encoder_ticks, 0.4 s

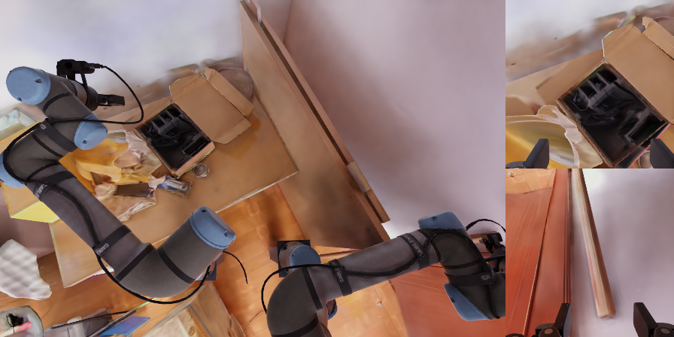R joints -162 -69 -98 -70 91 -172, 22 -702 1283, 20 -48 -85, 97 20 11, 57. L joints -46 -88 -77 -85 73 41, 539 449 1294, 46 1 -89, 0 -100 -1, 87. Camera 70 -1 1995, 30 -3 -95, -4 -100 2
203,1259,932,1255,3087,96,57,1530,1050,1170,1080,2876,2511,87

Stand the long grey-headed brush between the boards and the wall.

148,1227,849,1465,3190,-89,55,1530,1050,1170,1080,2876,2511,87
